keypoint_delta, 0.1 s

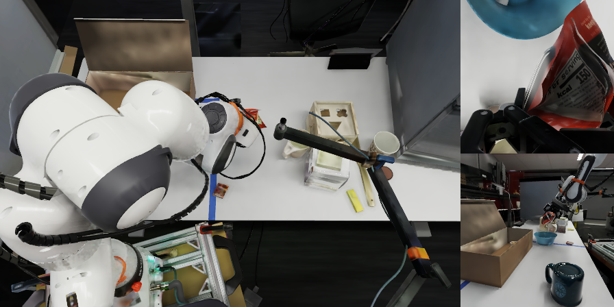R 44 833 536, 25 83 50, -17 -47 87, 85. Camera 1012, 0 89 45, 100 0 0

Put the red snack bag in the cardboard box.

R491482521501497506506499497
